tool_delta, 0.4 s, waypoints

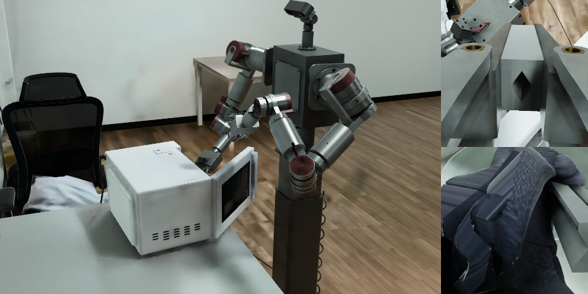R -130 843 1857, -52 39 -76, -83 -1 56, 35. L 49 630 1824, -22 57 79, 97 1 26, 0. Camera 977, 0 34 94, 100 0 0

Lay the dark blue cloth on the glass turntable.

R505501525500500500465 L501500503500500500500
